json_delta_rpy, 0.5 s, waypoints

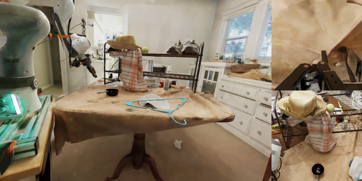R 385 467 103, 49 11 -87, -12 99 6, 34. Camera 174 -644 256, 48 85 -24, 88 -48 6

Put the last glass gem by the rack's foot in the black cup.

{"arm": {"position": {"x": 77.3, "y": 132.4, "z": -21.8}, "rotation": {"roll": -1.2, "pitch": -16.1, "yaw": 0.8}}}
